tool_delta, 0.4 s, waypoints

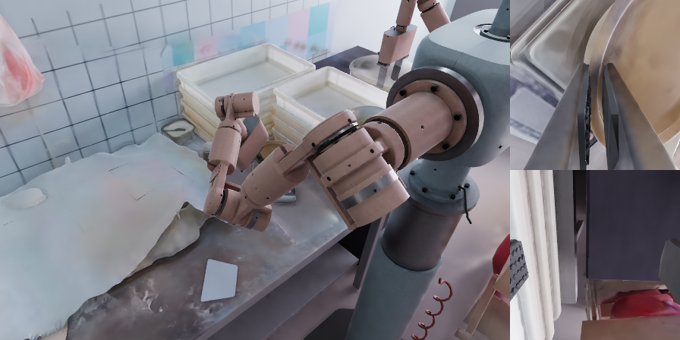R 482 646 1256, -2 100 0, 75 1 66, 82. L 19 798 965, 32 88 36, 57 -48 67, 6. Camera 898, 0 65 76, 100 0 0

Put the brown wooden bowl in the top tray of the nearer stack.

R500500500 L501574367498501501494
